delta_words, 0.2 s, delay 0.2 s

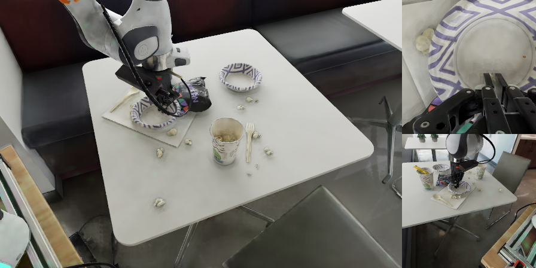R -120 610 640, -2 100 -1, -81 -1 58, 10. Camera 637, 0 75 66, 100 0 0

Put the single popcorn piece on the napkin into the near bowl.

R right 6 down 3 away 4 cw 1 tipright 1 open 7
